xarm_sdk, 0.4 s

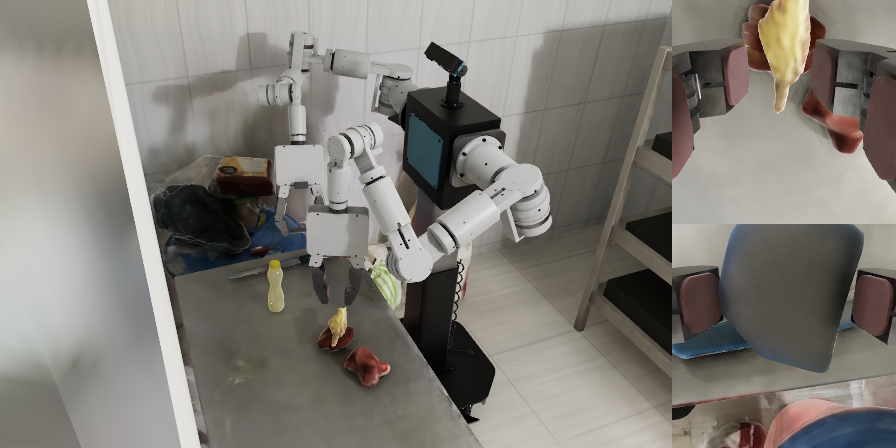R 484 -33 126, 14 47 -87, 98 -17 6, 71. L 498 340 160, 3 2 -100, -91 42 -1, 53. Camera 909 1477 1232, -28 -78 -56, -94 34 0
right.set_servo_cartesian([484.3, -33.2, 126.3, 175.8, -28.9, 82.1])
right.set_gripper_position(596)
left.set_servo_cartesian([497.7, 339.5, 160.3, -179.2, 1.7, -114.8])
left.set_gripper_position(440)

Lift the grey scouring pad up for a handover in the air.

right.set_servo_cartesian([485.9, -6.3, 141.8, 179.3, -31.9, 81.1])
right.set_gripper_position(577)
left.set_servo_cartesian([497.8, 339.6, 160.3, -179.2, 1.7, -114.9])
left.set_gripper_position(438)
